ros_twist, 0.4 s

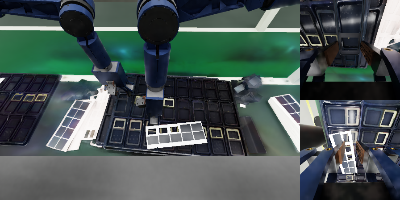R 238 -8 124, 0 0 -100, 100 -7 0, 25. L 366 119 94, 16 -10 -98, 12 99 -8, 48. Base. Head 0 57. Camera 22 2 570, 55 1 -84, 0 -100 -1

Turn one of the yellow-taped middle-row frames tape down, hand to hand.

right_twist: {linear: {x: -0.003, y: -0.006, z: -0.021}, angular: {x: 0.00, y: 0.00, z: 0.00}}
right_gripper: {position: 0.026}
left_twist: {linear: {x: 0.004, y: -0.002, z: -0.018}, angular: {x: 0.14, y: -0.04, z: 0.02}}
left_gripper: {position: 0.042}
cmd_vel: {linear: {x: 0.000, y: 0.000}, angular: {z: 0.000}}
head: {pan: 0.00, tilt: 0.00}
